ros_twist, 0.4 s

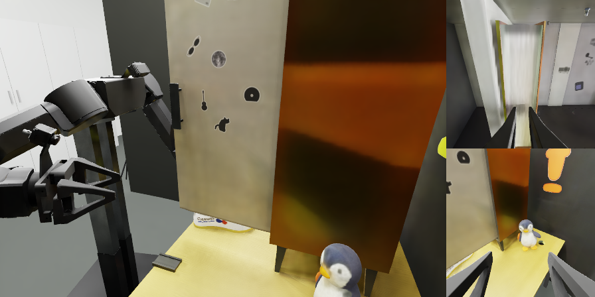R 372 -475 447, 91 40 -10, 41 -91 0, 65. L 743 69 355, 98 -21 0, 0 0 100, 14. Base. Camera 619 -817 653, -14 93 -34, 99 15 0

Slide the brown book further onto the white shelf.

right_twist: {linear: {x: 0.038, y: 0.004, z: -0.050}, angular: {x: 0.00, y: 0.08, z: -0.16}}
right_gripper: {position: 0.100}
left_twist: {linear: {x: -0.073, y: 0.017, z: -0.032}, angular: {x: 0.03, y: 0.08, z: 0.00}}
left_gripper: {position: 0.015}
cmd_vel: {linear: {x: 0.000, y: 0.000}, angular: {z: 0.000}}
